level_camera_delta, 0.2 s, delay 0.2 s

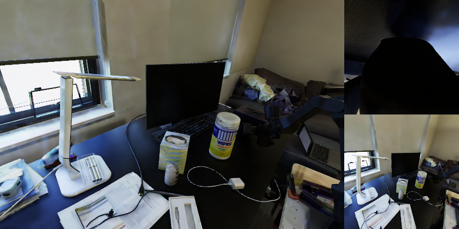R 491 473 819, 4 57 82, -100 3 2, 74. Camera 558, 4 45 89, 100 -8 0

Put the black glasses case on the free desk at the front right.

R498521487492500500497
